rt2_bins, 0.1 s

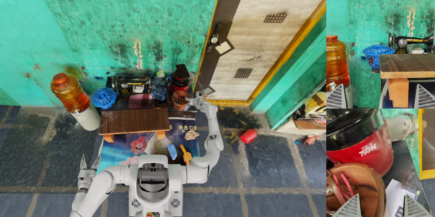R 756 -311 135, 68 20 -71, -1 -96 -28, 68. L 203 467 197, 98 3 -21, 3 -100 0, 108. Camera -163 -19 1507, 51 -3 -86, -1 -100 3

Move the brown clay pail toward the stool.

0 128 128 126 128 128 128 111 128 128 128 128 128 128 21
